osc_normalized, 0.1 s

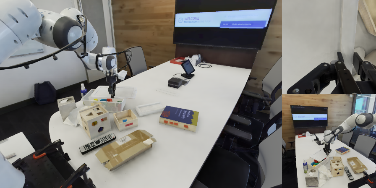R 682 269 156, -1 1 -100, -82 -57 0, 23. Camera 79 -489 643, 69 57 -45, 63 -78 -2

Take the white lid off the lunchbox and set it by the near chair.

[0.026, 0.003, 0.053, -0.003, -0.016, 0.001, 1.00]
